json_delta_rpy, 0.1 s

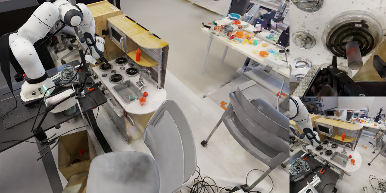R 538 250 67, 40 15 -90, -34 94 0, 68. Camera 96 -1190 1118, 36 59 -72, 85 -53 0

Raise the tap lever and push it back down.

{"arm": {"position": {"x": 0.1, "y": 0.1, "z": 0.3}}}
